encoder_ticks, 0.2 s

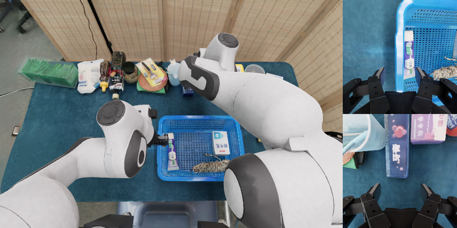R joints 10 35 1 -100 15 138 -51, 669 -99 98, 4 20 -98, 9 -98 -19, 68. L joints 2 -8 -28 -154 -32 149 -48, 382 49 151, 2 -24 -97, 7 -97 24, 52. Camera 226 -19 850, 38 2 -93, 6 -100 0
2159,2445,2057,911,2224,3622,1464,68,2073,1953,1731,300,1682,3745,1507,52

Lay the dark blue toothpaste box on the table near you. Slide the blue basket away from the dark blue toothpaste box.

2164,2485,2059,938,2224,3637,1468,68,2072,1986,1726,302,1682,3775,1508,52
